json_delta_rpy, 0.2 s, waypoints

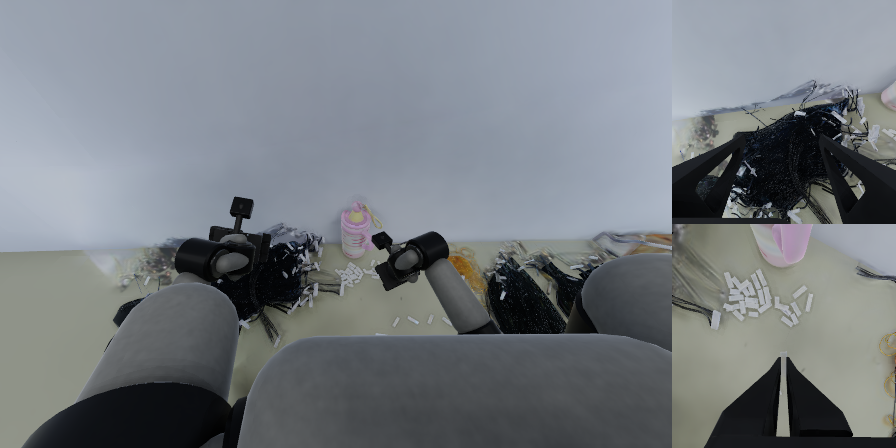R 419 -90 80, 30 13 -94, 43 -90 1, 6. L 462 290 200, 74 12 -66, -3 -98 -21, 89. Base. Camera 63 62 678, 69 -1 -72, -1 -100 0

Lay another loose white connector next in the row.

{"right": {"position": {"x": -29.0, "y": 9.9, "z": -4.8}, "rotation": {"roll": -0.1, "pitch": 0.1, "yaw": 7.9}, "grip": 0.02}, "left": {"position": {"x": 0.0, "y": 0.1, "z": 0.1}}}
